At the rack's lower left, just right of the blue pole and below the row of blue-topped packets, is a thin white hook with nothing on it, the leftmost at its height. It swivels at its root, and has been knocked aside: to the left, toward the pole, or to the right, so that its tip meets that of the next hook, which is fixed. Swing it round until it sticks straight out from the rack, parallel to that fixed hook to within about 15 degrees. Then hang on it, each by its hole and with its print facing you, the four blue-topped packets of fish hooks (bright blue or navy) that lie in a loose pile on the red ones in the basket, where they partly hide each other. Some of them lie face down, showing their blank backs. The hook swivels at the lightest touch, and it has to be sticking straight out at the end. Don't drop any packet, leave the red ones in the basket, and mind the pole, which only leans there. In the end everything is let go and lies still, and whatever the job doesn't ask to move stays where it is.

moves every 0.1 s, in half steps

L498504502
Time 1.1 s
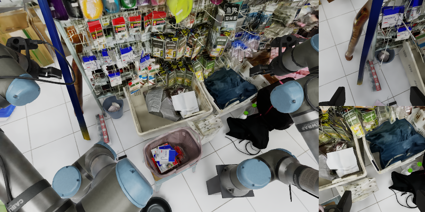C560 R611644377498590544600499506088 L388640364497588547600498509087

L495514509
L490532517500496502500
L487550526
L486566534502494502500
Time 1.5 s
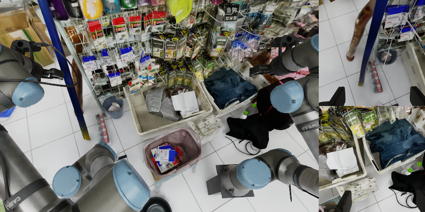C560 R611644377498590544600499506088 L387646368496588547599499510087

L487578540502494502500
L491590541502490504500
L499600540502490504500
L506608538504490504500
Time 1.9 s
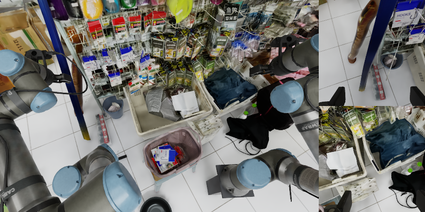C560 R611644377498590544600499506088 L385663375491587548599501516087

L514612533506490503500
L521612526506488503500
L528610519508488503500
L535606510508488503500
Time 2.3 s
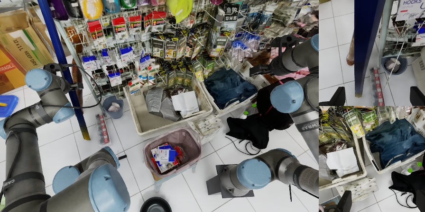C560 R611644377498590544600499506088 L389683380486584552597502523087

L540600501508490501500
L543590493508490501500
L543580487510492501500
L540568481510492501500
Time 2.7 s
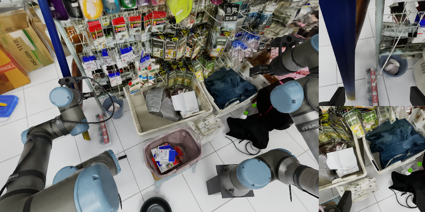C560 R611644377498590544600499506088 L397699378482581556596502529087

L536556480508492499500
L530544480506494499500
L522532483504496500500
L513518488
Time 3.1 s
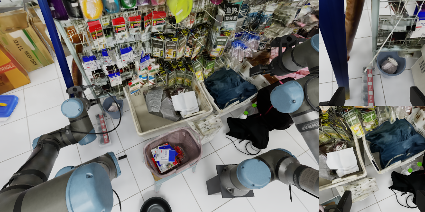C560 R611644377498590544600499506088 L402707375480579558595500532087

L505508495
hold
hold
hold
hold
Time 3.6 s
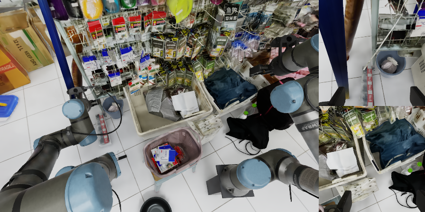C560 R611644377498590544600499506088 L402708375480579558595500533087

L495504505500498500460
L487508510500498500460
L484512514500500500460
L482510516502500500460
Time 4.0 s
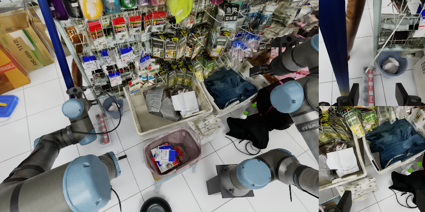C560 R611644377498590544600499506088 L401709376480579558594500533049

L482512516502500500470
L480512516500500500479
L482514516500500500495
L484512516
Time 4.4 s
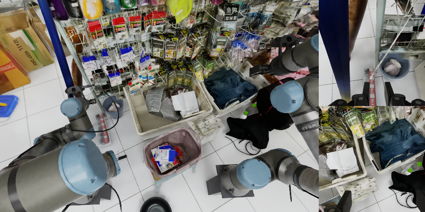C560 R611644377498590544600499506088 L397712379480579558594500533023

L488516516
L490518515
L492518517
L494518517
